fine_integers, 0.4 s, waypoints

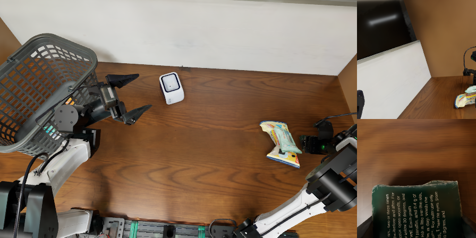R 370 -564 22, 49 1 -87, 0 -100 -1, 59. L 337 92 366, 39 -89 22, -85 -44 -28, 92. Camera 1 -30 847, 48 2 -88, 7 -100 1
36963,-56424,2180,-30262,-18,-7881,5866,33728,9209,36617,12181,-10792,18527,9163

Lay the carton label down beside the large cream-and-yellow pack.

36959,-56437,2175,-30289,-71,-7908,9374,33741,9208,36607,12188,-10792,18518,9220
